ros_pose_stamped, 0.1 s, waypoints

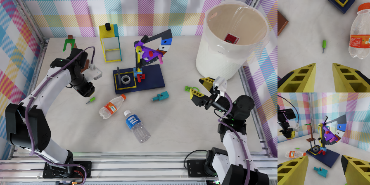R 268 -232 243, 69 72 3, 72 -69 -1, 58. L 322 235 137, 22 -4 -97, -67 -74 -12, 28. Camera -166 -6 948, 50 1 -87, -1 -100 -1
right_pose: {position: {x: 0.2681, y: -0.2318, z: 0.2432}, orientation: {x: -0.641, y: -0.270, z: -0.659, w: 0.287}}
right_gripper: {position: 0.0578}
left_pose: {position: {x: 0.3224, y: 0.2353, z: 0.1371}, orientation: {x: -0.925, y: 0.362, z: -0.111, w: 0.021}}
left_gripper: {position: 0.0280}

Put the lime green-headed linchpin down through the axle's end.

right_pose: {position: {x: 0.2677, y: -0.2317, z: 0.2442}, orientation: {x: -0.639, y: -0.271, z: -0.660, w: 0.287}}
right_gripper: {position: 0.0587}
left_pose: {position: {x: 0.3284, y: 0.2412, z: 0.0911}, orientation: {x: -0.927, y: 0.363, z: -0.090, w: -0.015}}
left_gripper: {position: 0.0290}
